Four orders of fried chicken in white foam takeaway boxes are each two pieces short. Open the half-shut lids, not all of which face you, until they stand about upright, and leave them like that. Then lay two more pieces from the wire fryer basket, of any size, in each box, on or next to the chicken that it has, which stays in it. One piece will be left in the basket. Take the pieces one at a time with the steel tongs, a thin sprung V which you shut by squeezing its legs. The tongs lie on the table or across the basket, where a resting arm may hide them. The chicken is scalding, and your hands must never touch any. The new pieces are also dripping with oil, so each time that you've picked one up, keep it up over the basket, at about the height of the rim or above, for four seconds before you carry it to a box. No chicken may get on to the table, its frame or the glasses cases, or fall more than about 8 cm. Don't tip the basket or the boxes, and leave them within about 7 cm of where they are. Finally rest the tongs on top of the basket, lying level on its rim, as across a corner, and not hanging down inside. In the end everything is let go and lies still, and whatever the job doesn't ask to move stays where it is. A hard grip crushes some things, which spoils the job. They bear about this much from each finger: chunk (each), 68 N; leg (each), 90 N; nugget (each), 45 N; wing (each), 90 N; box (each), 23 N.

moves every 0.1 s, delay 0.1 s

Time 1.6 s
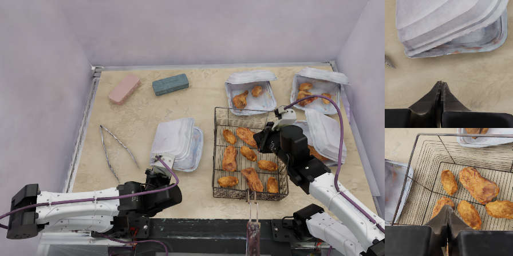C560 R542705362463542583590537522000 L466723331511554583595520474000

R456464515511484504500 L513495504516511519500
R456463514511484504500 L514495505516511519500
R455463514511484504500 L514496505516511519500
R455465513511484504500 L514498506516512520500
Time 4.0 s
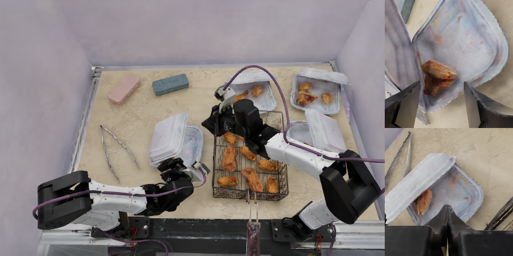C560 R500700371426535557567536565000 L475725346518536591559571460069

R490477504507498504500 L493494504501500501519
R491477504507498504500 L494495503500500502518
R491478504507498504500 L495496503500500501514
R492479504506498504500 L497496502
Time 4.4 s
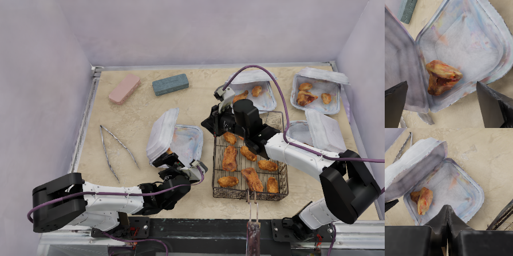C560 R499698372425534557566536566000 L473724347518537591558571460087

R495485503504498503500 L498496502
R497493501 L498496501
L498496501
R501502500 L498496501
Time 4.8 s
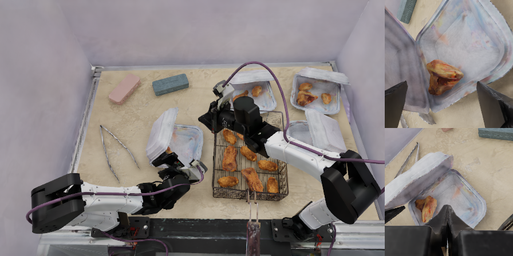C560 R497694373423529557564535568000 L473724347518537591557571460087

R501503500 L499497501
R501503500
R501503500
R501502500
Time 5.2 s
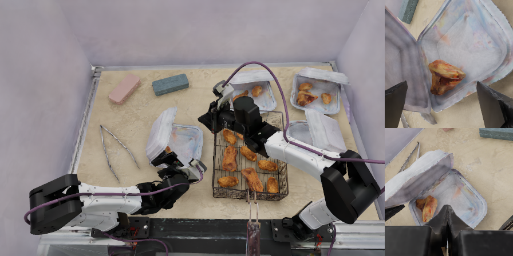C560 R497694372423529557564535569000 L473723347518537591558571460087

R501502500
R501502500
R501502500
hold
R501502500
R501502500
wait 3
R496505499501499497500
R490508498502498495500
R479515496504495490500
R470519493507492486500
R464522492509490483500
R464525493510490481500
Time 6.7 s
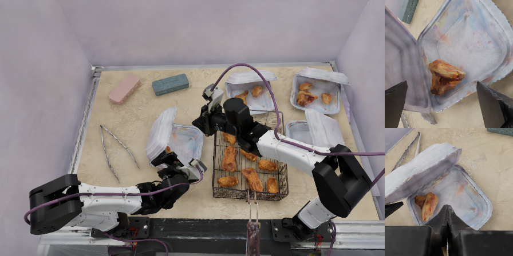C560 R488700370421535551561526575000 L473723347518537591558571460087

R477518497508493485500
R481515498508494486500
R484514499508495486500
R478506501508496488500
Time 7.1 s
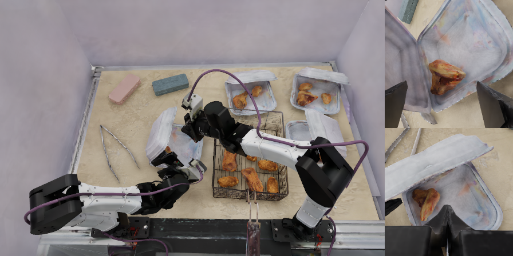C560 R481705368422542547557515581000 L473723347518537591558571460087

R473502500506496489500
R470495503504498490500
R467488508502501492500
R472489508501502493500
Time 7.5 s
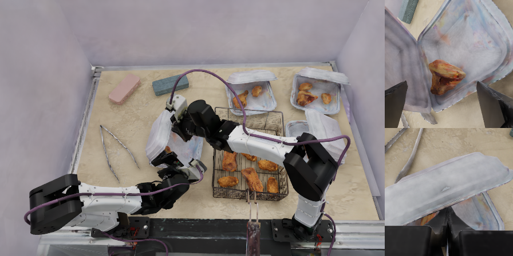C560 R471705369423546545553505585000 L473723347518537591558571460087

R471494506500503492500
R473501505499503491500
R472503506499503492500
R476506504499502493500
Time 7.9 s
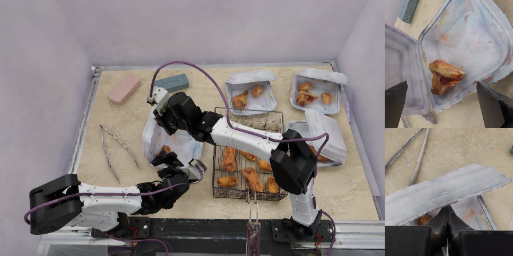C560 R457700373426548546554502584000 L473723347518537591558571460087

R483508503499502493500
R487507503499502494500
R489505502499502495500
R491504501500502496500
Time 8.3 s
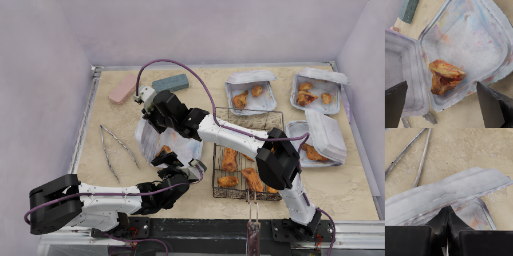C560 R451701374428552546554501584000 L473723347518537591558571460087

R494503500500502496500
R495503499500502497500
R494503500500501497500
R493503500
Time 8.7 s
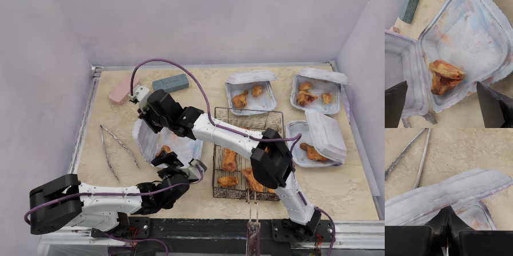C560 R449702375429553546555500584000 L473723347518537591558571460087

R492503501
R494503499
R497502499
R499501498
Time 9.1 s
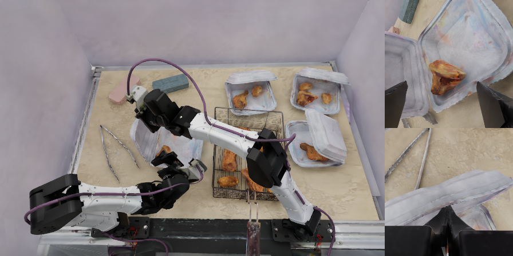C560 R447703375430554546554500584000 L473723347518537591558571460087

hold
hold
hold
hold
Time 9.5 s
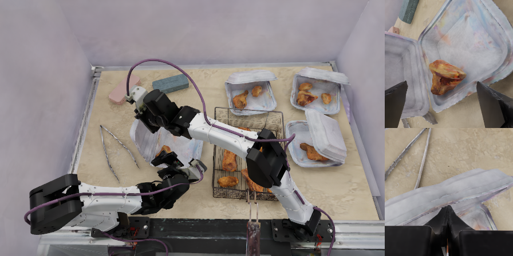C560 R447703375430555546555499584000 L473723347518537591558571460087

hold
hold
hold
hold
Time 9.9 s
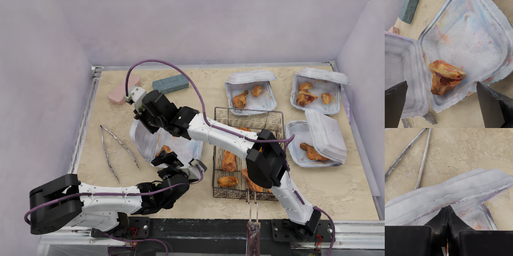C560 R447703375431555547555499583000 L473723347518537591558571460087

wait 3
R511499498
R521498496
R535498493500501499500
R545488491501502500500
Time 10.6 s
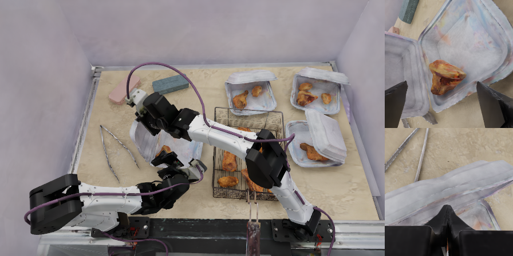C560 R449708373433558545555498584000 L473723347518537591558571460087

R535471496504502504500
R536463500506504505500 L497499498499499499500
R538468501506505503500 L495499496499498499500
R546482497504507499500 L493498495498497498500
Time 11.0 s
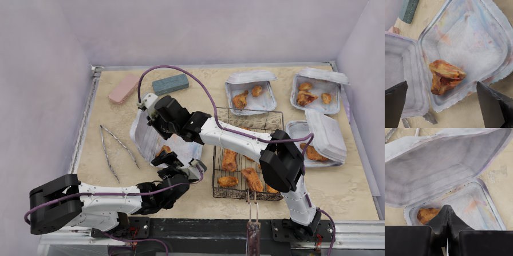C560 R461705369435560547557497582000 L473723347517537591557572460087

R552487497504508497500 L489496493497495496500
R554488497504509496500 L486494491496493495500
R556488496504509495500 L483494488496492495500
R544489498503508496500 L486497489496493497500
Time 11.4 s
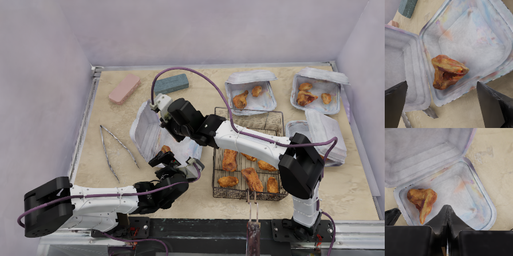C560 R472704367440562551561493579000 L471722346515539591561568461087

R545492496502508495500 L483500488495493498500
R549497495502509494500 L480500488495492498500
R558503491501510491500 L478498487494491496500
R549501493501508493500 L482498490496492497500
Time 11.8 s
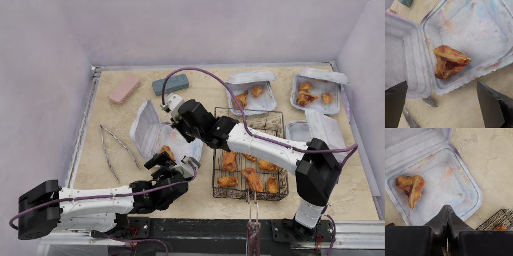C560 R483702366446563556565489575000 L467720344512542590566564461087

R549498494502508493500 L479498490495491497500
R550500493502509493500 L477499489494491497500
R558505489501510491500 L474496487494490496500
R549504491501509492500 L478496490495491496500
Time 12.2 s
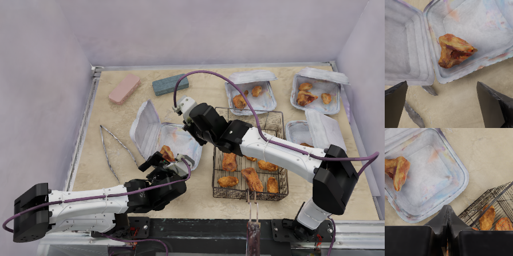C560 R494701363454565560569484570000 L463719341507546589572559463087

R549503491501509493500 L476498491494491497500
R551505490501510492500 L473500491492490497500
R558510486501511490500 L471499491491490496500
R549507489501509492500 L477499492492491496500
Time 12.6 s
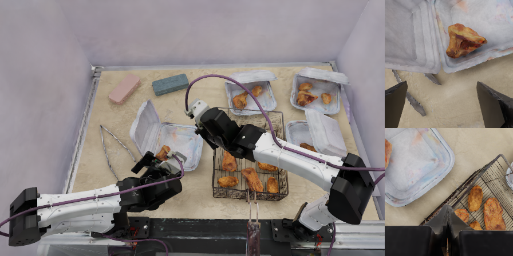C560 R507701360463567565573477565000 L457715339502550587579553468087

R549506489501510492500 L477500493491492496500
R551508488501511492500 L476502493490492496500
R558512485501512490500 L471500495490491495500
R550511487500510492500 L478500494492493495500
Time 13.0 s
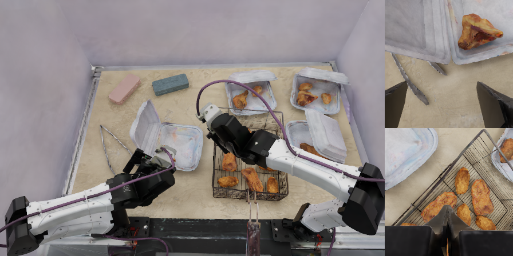C560 R517701357470567568575472560000 L451714339497554584583548472087

R550509488500511492500 L479500494491494495500
R551511487500512492500 L479501494490495496500
R558515484500513490500 L475501496489494495500
R549514486500511492500 L481502495490497497500
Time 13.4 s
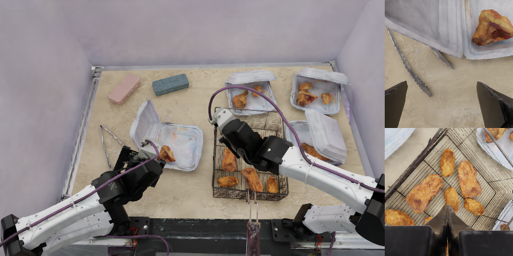C560 R528702353479568571577467555000 L444712339492559580590539480087

R550512486501511492500 L484502495491499497500
R551513486501512491500 L486501495491500497500
R558516483500513490500 L482501496490498496500
R549513486500512491500 L486501496492499496500
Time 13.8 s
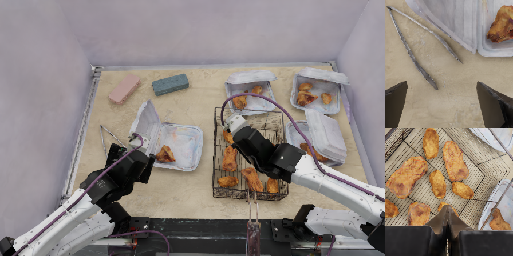C560 R539703350488567573578461549000 L437711340489564576593534485087

R550514486500512491500 L490500495493501496500
R551516485500512490500 L492501495493502495500
R558520483500513489500 L488500496492501494500
R549516485500511491500 L490500497494501495500
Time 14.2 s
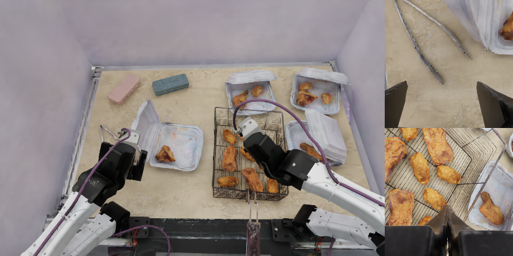C560 R551704346498566575579456542000 L431710339487568572595529490087

R548517486500512490500 L493500498494502495500
R549520486500512489500 L494501498494503494500
R556526485499513487500 L490500499494501493500
R546521486499511489500 L492501499495501494500
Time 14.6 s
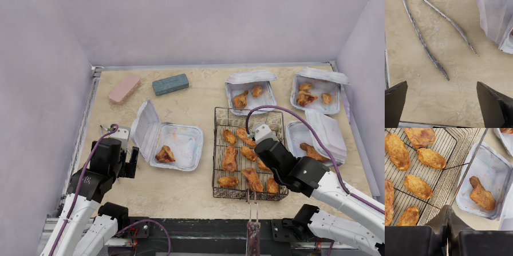C560 R562707343508565576580451534000 L425709339485572568597525495087

R545521489500510489500 L492502501494502493500
R544525491500510488500 L489503502492501492500
R543527491499509488500 L488502503493499492500
R540524497501509489500 L483504506492497490500
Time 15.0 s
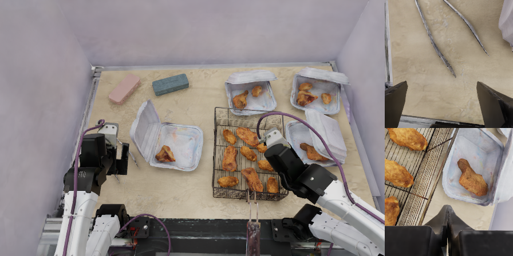C560 R576713340522564573579444525000 L417709340482577561598519504087

R534520504502507491500 L483506509492497488500
R535520516502506492500 L481508515492494487500
R535518526501503494500 L482511520491492487500
R524512526 L492509519495497490500
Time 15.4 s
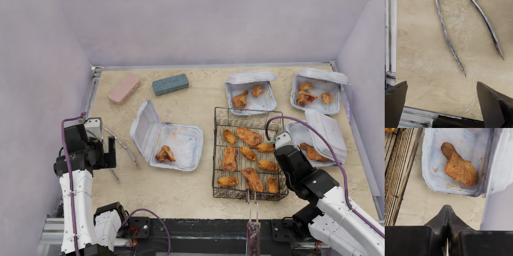C560 R587717342534561571577438517000 L409712342484586549598511514087

R517508529502495500500 L494509526496494490500
R514507530501493501500 L492511531497490491500
R516498523499494503500 L492514540496487491500
R519487516497496505500 L492520544494484491500
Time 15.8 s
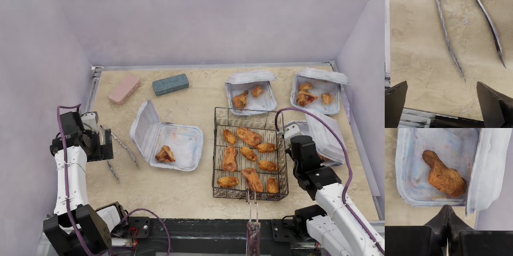C560 R594718349535561571576438516000 L406716348488591540598505518087

R510483510499495505500 L496516533496487493500
R512472508500496507500 L497513532497486495500
R517476501496496508500 L500514532497487495500
R520481496493498508500 L501514530496488495500
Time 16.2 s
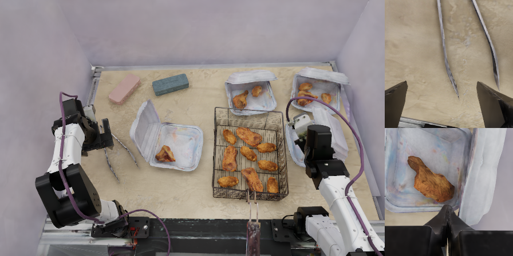C560 R601711353533564570580442516000 L404722359489595530595501532087

R524482496493498508500 L501519530495488495500
R523487495491496509500 L501520526494487495500
R520492495492495509500 L502516523495488496500
R525492495492497509500 L503517521495489496500
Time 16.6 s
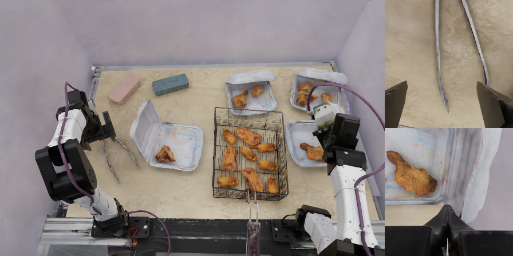C560 R613703352533569564584447514000 L402729369490597522591500542087

R521496496493495509500 L504515515495490496500
R520497497494495509500 L504513513495492496500
R512499497496496508500 L505509507496494496500
R507501497497495507500 L506508503496495496500
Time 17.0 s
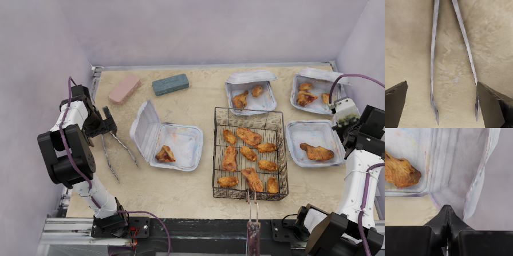C560 R621700351529574560587453516000 L401733374490598518588500548087

R505502498497496506500 L507507500496496497500
R509502497498497506500 L507508501495496497500
R509502498498498505500 L507508500495497497500
R506502498499498505500 L507507499495497497500
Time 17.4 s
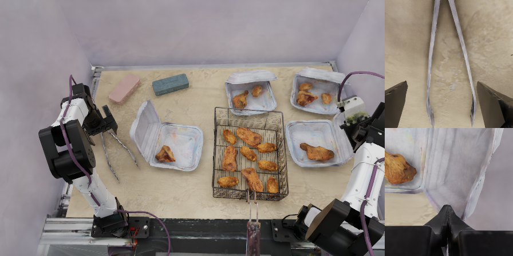C560 R625700351526577558588457518000 L401735377491598517586499552087

R501501498499498504500 L507505496496498497500
R501501498500498504500 L507504496496498497500
R502502498500498504500 L508505496496498497500
R504502498499499505500 L507506497496498497500
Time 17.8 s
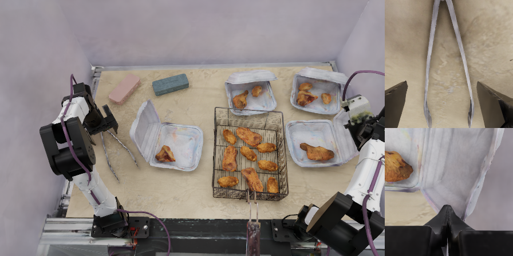C560 R628700351524579557589459519000 L401736378491598515585499553087

R504502498499499505500 L507506496496498497500
R500502499500498504500 L508504495496498497500
R497502498500498503500 L508502495496499497500
R495502498501498503500 L508501495497499498500
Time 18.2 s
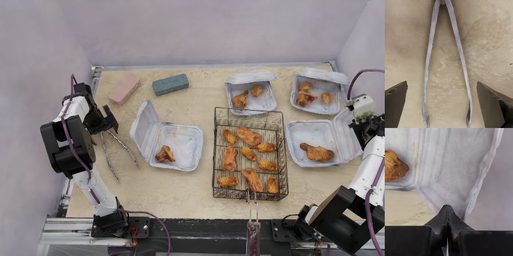C560 R630700351524580556590460519000 L401737378491599514584500555087

R495502498501498503500 L508502494497500498500
R495502498501499503500 L508502493497500498500
R495502498501499503500 L507502493497500498500
R495502498501499503500 L505502494497500498500
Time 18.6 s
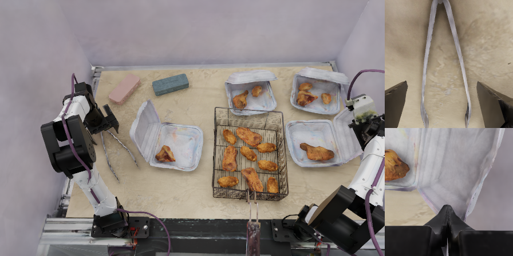C560 R630700351523580556590460520000 L402737378492599513584500555087

R496502498 L503502495
R497501498 L502502497
R498501498 L502502499
R498501498 L501502500
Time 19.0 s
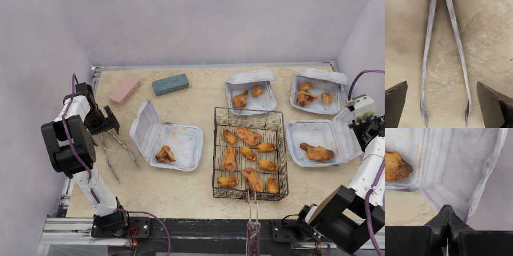C560 R629700351520580557591463520000 L403737377492599511584500555087

L501502500
hold
R500503499
R500504499
